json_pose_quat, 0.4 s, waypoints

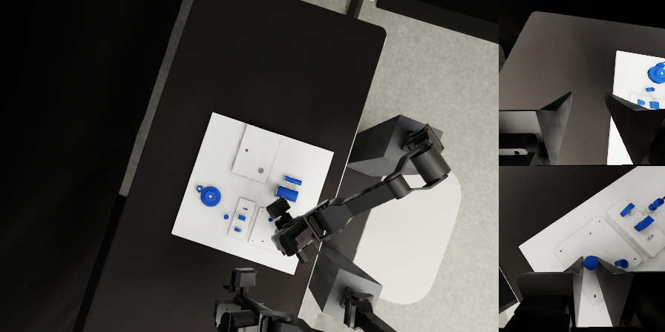R 276 149 33, 31 43 -85, 82 -57 0, 13. L 359 347 136, 55 15 -82, 26 -97 0, 50. Camera 414 40 1196, 2 -4 -100, -93 -38 0
{"right": {"position": [0.276, 0.149, 0.033], "rotation": [0.126, -0.851, -0.446, -0.245], "gripper": 0.013}, "left": {"position": [0.359, 0.347, 0.136], "rotation": [0.038, -0.946, -0.126, -0.298], "gripper": 0.050}}

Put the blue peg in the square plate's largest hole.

{"right": {"position": [0.277, 0.148, 0.032], "rotation": [0.125, -0.852, -0.446, -0.244], "gripper": 0.028}, "left": {"position": [0.359, 0.347, 0.135], "rotation": [0.038, -0.946, -0.125, -0.297]}}
